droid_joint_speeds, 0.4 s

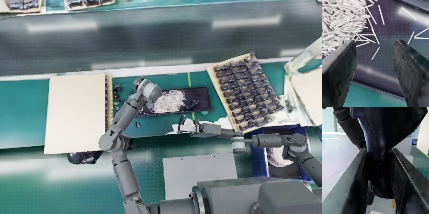R joints 142 -93 -10 74 61 31 -98, 323 182 192, 13 95 27, 4 27 -96, 17. L joints 8 71 -19 -62 -79 96 120, 497 331 71, 2 -9 -100, -34 93 -9, 32. Camera 168 293 1139, 27 -2 -96, -8 -100 0

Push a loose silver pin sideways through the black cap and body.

[0.00, 0.00, 0.00, 0.00, 0.00, 0.00, 0.00, 1.00, 0.13, -0.13, 0.07, -0.12, 0.23, -0.16, 0.63, 0.63]
